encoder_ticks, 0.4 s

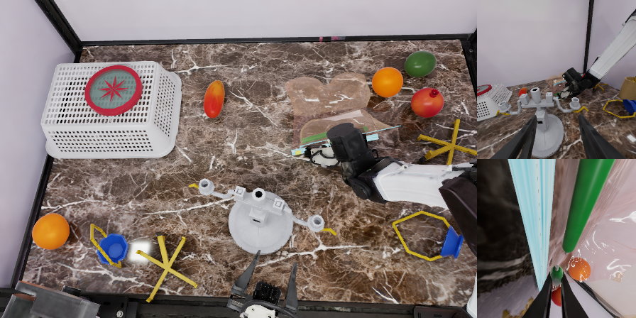R joints 39 118 57 15 34 -80, 431 -207 18, 79 -13 -60, 61 25 75, 12. L joints -102 110 55 65 -85 13, 86 -16 219, 96 -30 0, -30 -95 -4, 59. Camera -6 -5 850, 41 8 -91, 4 -100 -7
2495,3385,2696,2217,2440,1136,12,885,3304,2676,2792,1084,2195,59

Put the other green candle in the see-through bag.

2495,3388,2712,2211,2437,1135,0,885,3304,2676,2792,1084,2195,60
